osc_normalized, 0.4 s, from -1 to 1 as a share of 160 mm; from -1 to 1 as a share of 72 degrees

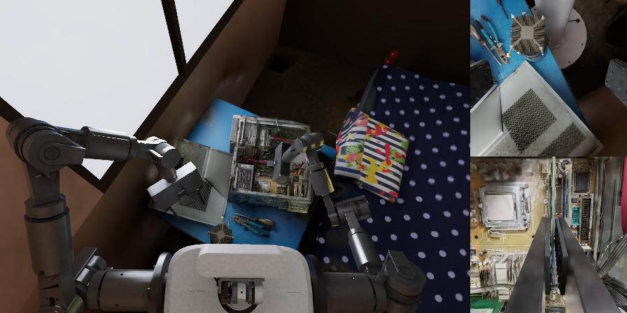R 519 -173 71, 3 22 -97, 99 -11 0, 3. L 265 168 333, -33 -24 -91, -60 80 0, 94. Camera 7 20 1339, 42 -1 -91, 1 -100 2

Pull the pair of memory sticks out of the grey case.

[0.012, 0.085, 0.056, 0.086, -0.008, 0.000, 1.00, 0.000, 0.000, 0.000, 0.000, 0.000, 0.000, -1.00]
